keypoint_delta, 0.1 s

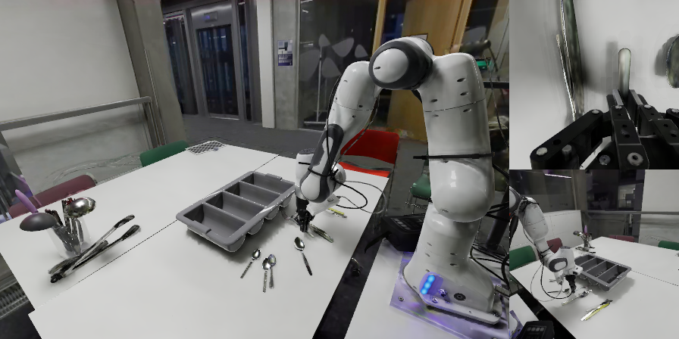R 169 656 821, -1 100 1, -84 0 -54, 11. Camera 689, -2 42 91, 100 6 0

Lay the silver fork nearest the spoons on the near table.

R484463469493500494511501505
